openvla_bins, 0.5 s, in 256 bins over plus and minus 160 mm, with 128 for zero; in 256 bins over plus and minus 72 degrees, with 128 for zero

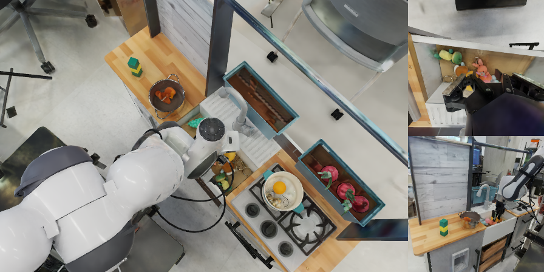R 24 65 1128, 3 25 97, -73 -65 19, 58. Camera 1064, 0 -29 -96

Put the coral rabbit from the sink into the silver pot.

127 134 145 128 128 128 166
